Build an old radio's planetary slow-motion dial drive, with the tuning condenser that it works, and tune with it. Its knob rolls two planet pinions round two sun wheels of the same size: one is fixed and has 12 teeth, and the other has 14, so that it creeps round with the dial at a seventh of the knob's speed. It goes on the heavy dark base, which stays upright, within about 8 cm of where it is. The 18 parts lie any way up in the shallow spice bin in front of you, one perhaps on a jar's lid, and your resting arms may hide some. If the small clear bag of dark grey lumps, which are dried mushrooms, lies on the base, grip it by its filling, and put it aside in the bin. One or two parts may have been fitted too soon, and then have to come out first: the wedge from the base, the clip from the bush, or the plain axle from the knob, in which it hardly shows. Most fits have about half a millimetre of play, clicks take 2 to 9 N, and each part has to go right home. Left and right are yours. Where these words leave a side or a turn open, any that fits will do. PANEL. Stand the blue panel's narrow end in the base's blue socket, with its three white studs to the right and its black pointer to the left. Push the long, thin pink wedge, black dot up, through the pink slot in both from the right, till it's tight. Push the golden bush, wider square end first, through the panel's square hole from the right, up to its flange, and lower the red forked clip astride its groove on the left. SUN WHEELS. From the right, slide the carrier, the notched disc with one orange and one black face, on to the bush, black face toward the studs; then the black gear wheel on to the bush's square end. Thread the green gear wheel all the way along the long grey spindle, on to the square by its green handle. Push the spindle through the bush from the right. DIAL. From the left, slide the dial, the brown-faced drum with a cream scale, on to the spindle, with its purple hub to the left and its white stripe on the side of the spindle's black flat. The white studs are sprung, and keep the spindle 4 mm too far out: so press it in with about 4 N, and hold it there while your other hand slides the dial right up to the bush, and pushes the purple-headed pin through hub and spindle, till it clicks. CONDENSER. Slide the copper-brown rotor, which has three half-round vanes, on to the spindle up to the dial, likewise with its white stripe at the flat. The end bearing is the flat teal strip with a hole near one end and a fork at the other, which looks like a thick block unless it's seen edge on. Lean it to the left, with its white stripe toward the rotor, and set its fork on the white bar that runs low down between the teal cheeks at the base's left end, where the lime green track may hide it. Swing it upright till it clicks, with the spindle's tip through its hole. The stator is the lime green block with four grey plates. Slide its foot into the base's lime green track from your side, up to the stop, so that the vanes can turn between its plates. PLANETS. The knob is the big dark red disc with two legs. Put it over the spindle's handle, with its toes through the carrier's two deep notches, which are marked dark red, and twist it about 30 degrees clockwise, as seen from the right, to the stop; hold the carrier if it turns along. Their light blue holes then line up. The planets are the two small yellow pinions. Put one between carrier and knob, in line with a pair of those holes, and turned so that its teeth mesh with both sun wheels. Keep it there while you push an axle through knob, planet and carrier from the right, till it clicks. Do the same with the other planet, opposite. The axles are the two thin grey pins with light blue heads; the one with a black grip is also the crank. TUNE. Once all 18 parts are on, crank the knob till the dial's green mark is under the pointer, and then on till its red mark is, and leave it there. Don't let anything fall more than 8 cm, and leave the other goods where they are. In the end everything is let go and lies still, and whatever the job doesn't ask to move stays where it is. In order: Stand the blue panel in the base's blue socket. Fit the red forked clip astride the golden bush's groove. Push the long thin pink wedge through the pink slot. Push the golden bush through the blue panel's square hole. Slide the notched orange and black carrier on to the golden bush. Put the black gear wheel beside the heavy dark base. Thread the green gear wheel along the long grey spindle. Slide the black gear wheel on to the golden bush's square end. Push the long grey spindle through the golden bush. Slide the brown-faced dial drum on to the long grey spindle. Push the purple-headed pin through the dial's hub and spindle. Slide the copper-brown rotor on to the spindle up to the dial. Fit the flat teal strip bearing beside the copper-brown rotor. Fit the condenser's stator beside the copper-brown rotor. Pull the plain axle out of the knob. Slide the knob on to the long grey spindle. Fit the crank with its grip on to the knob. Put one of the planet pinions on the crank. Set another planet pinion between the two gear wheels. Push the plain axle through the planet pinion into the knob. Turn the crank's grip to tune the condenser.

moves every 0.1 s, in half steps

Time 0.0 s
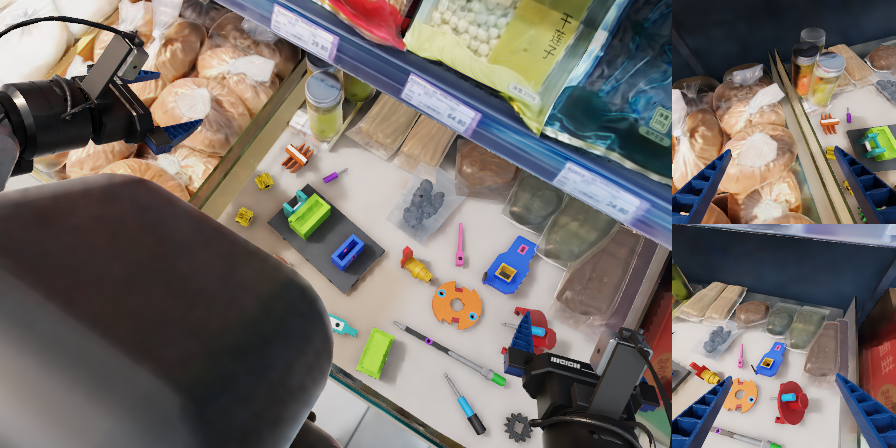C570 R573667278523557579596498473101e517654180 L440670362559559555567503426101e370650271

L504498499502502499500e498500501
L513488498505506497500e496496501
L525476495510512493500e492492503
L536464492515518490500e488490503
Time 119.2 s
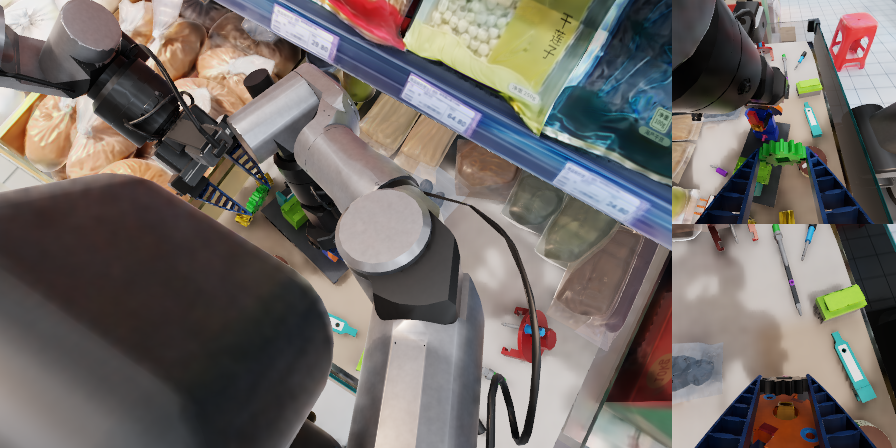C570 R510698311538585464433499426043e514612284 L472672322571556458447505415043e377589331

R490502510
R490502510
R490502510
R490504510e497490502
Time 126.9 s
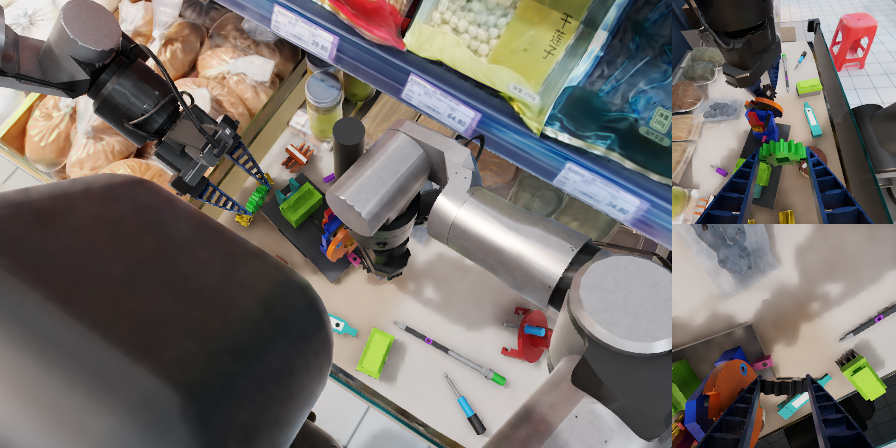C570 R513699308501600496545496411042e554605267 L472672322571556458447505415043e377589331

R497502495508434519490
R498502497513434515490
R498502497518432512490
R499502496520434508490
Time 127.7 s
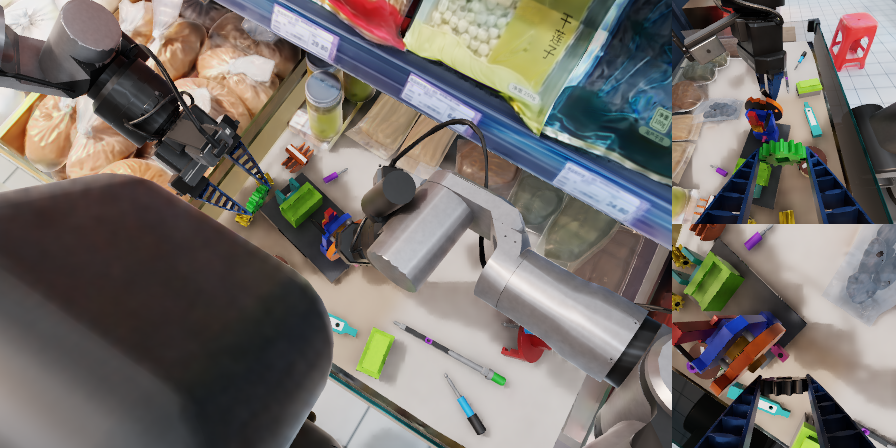C570 R511699310481596521598519505042e566608252 L472672322571556458447505415043e377589331

R502502492532438497490
R502504489534438496490
R502504492535440498490
R502506489534440496490
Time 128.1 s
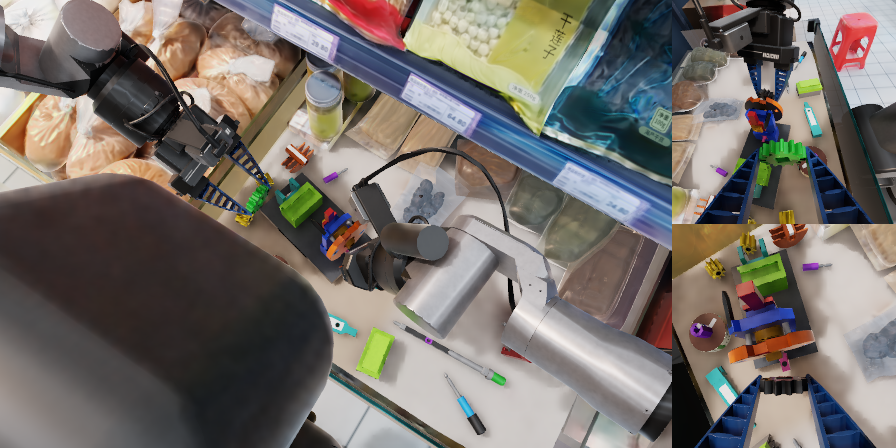C570 R510698310469588535583508555042e570608243 L472672322571556458447505415043e377589331

R492506503525456498490e508512473
R480506514516470499490e498518497
R478502517507486500490
R488504511
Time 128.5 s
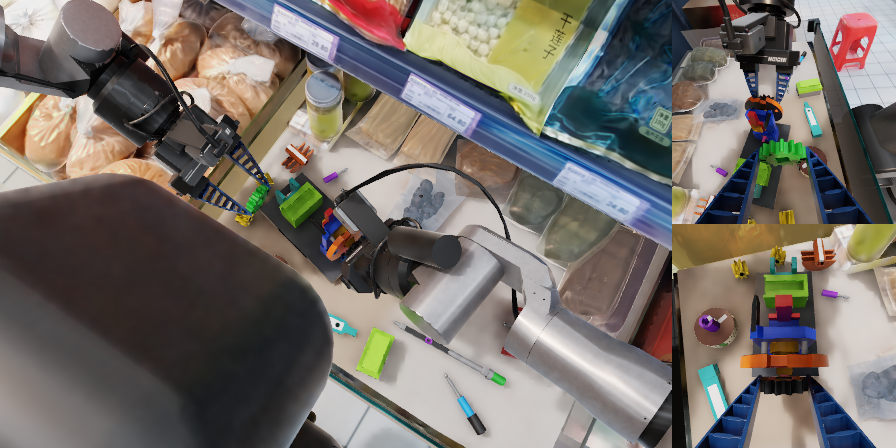C570 R507699313462584538571500570042e571610241 L472672322571556458447505415043e377589331

R496502505
hold
R503502498
R503502498
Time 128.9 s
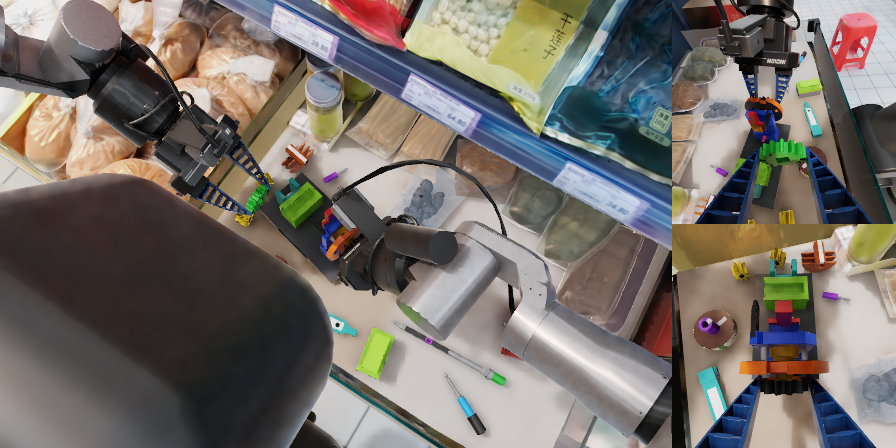C570 R506699313462585538571500570042e570610242 L472672322571556458447505415043e377589331

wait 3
R502500496
R504498495499500498490
R505498494498500497490
R504496495498500497490
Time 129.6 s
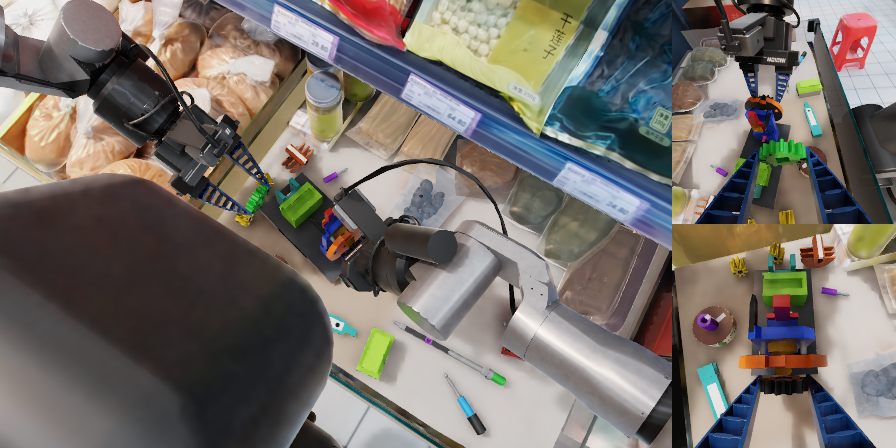C570 R507699313464586537572500570042e570609242 L472672322571556458447505415043e377589331

R502498496
hold
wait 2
R496500501497500499490
R492500503
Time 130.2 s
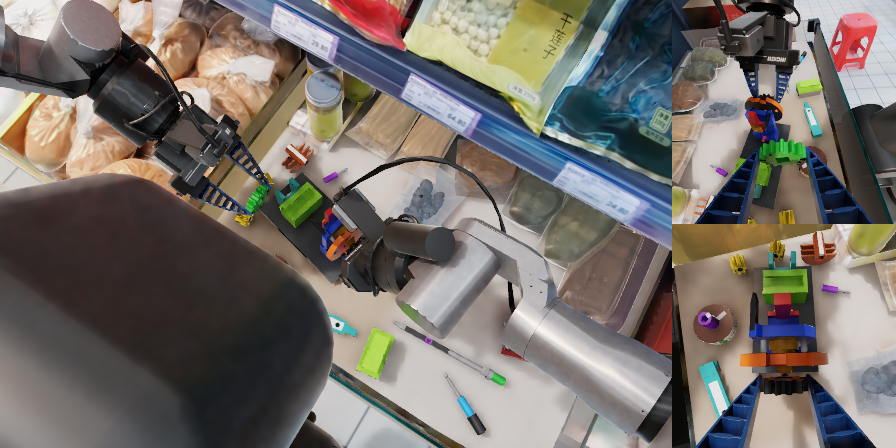C570 R507699312465586536572501570042e570609243 L472672322571556458447505415043e377589331

R492500506
R495500506
R496500508
R494500509
